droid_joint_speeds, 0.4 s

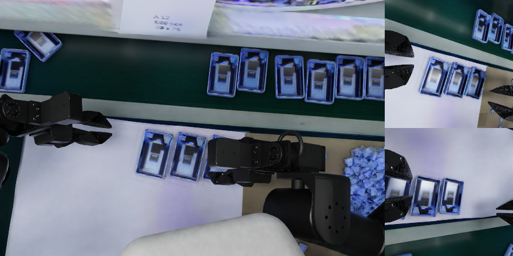R joints -19 -34 53 -146 47 76 92, 254 -20 115, -1 50 -86, 100 2 0, 28. L joints 19 64 8 -137 14 44 -63, 313 217 116, 8 -56 -82, -99 -16 1, 11. Camera 185 18 953, 17 1 -98, 7 -100 0

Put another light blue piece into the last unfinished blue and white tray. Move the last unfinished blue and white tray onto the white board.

[0.08, -0.17, -0.09, -0.11, -0.27, -0.06, -0.20, 0.69, -0.07, -0.03, -0.01, 0.14, 0.02, 0.02, 0.01, 0.86]
